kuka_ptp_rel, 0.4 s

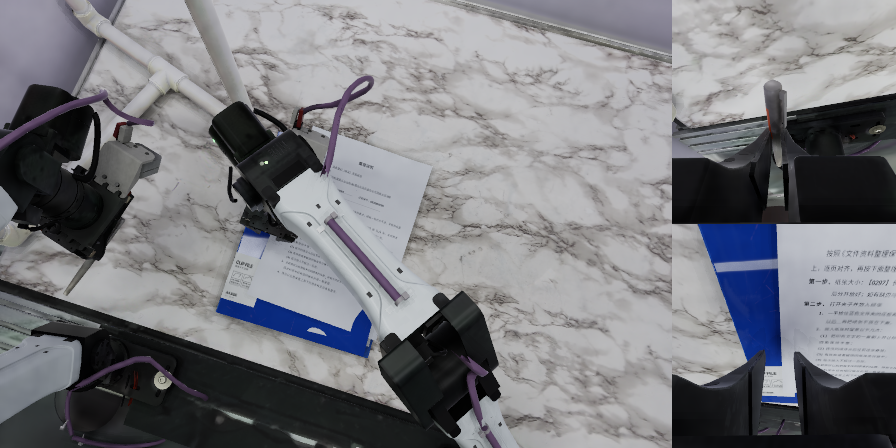R joints 56 143 131 -69 0 58, 260 131 46, 9 14 -99, -4 -99 -14, 29. L joints 9 73 52 -69 1 23, 153 343 100, -1 0 -100, -25 -97 1, 10. Camera 129 -11 748, 23 7 -97, 29 -96 0

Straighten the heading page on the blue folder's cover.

R: PTP_REL {A1 -0.13, A2 -1.00, A3 -3.88, A4 2.90, A5 -0.08, A6 -0.13}
R: GRIP(30.4)
L: PTP_REL {A1 -0.01, A2 0.05, A3 0.00, A4 0.18, A5 0.07, A6 -0.01}
L: GRIP(0.0)
